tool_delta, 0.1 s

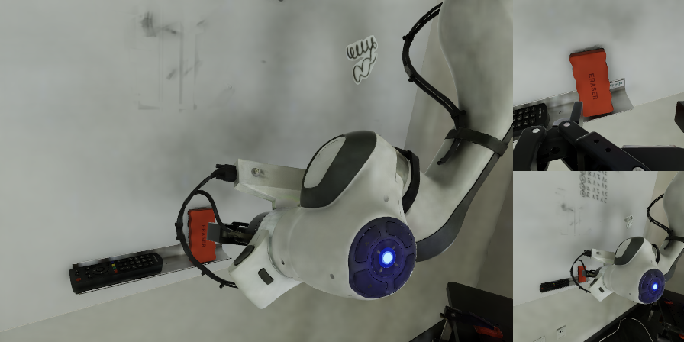R -5 271 527, -37 39 84, 93 15 34, 87. Camera 590, 3 28 96, 100 -9 0

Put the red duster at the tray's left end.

R485480520517498474500
